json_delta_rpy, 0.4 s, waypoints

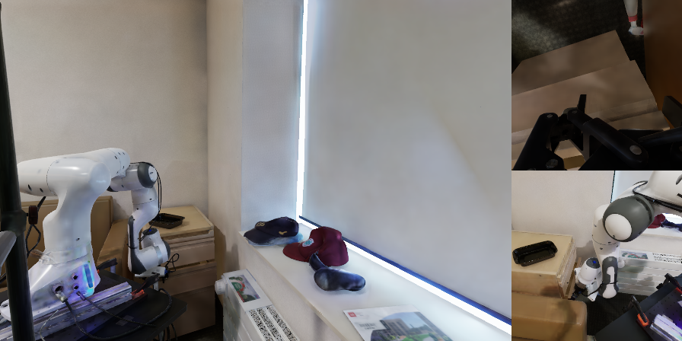R 501 239 -245, 24 22 -95, -57 82 5, 85. Camera -377 -814 531, 88 45 -13, 46 -89 1

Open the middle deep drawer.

{"arm": {"position": {"x": -23.4, "y": -88.2, "z": 12.6}, "rotation": {"roll": -8.4, "pitch": 4.6, "yaw": -1.6}}}
